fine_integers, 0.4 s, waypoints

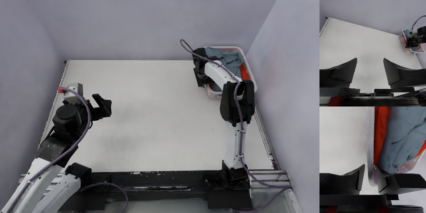R 489 -281 84, 43 -36 -83, 4 -91 41, 37. L 262 230 249, 96 -13 -26, -5 -95 31, 88. Camera -124 5 858, 52 -3 -85, -2 -100 2
48896,-28109,8368,26636,1808,5861,3662,26215,22989,24931,22770,2232,17150,8800

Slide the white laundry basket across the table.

48951,-28054,8051,26671,1653,5788,0,26218,22988,24943,22766,2230,17154,8800
